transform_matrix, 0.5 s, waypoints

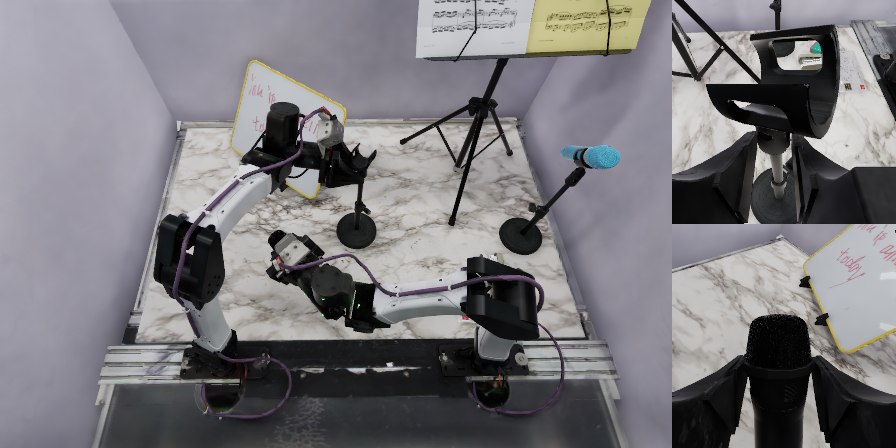R 206 150 207, 77 64 -3, 62 -73 29, 50. L 355 -16 271, -7 -99 -13, -100 7 2, 27. Camera -165 35 949, 50 0 -87, -1 -100 -1
right matrix: -0.158 0.619 0.770 0.206 0.240 -0.732 0.637 0.150 0.958 0.285 -0.033 0.207; gripper: 0.050
left matrix: 0.008 -0.997 -0.071 0.355 -0.131 0.069 -0.989 -0.016 0.991 0.017 -0.130 0.271; gripper: 0.027

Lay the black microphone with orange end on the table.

right matrix: 0.301 0.463 0.834 0.222 0.173 -0.886 0.430 0.169 0.938 0.015 -0.347 0.131; gripper: 0.009
left matrix: 0.126 -0.990 -0.065 0.352 -0.191 0.040 -0.981 -0.011 0.973 0.136 -0.184 0.241; gripper: 0.000
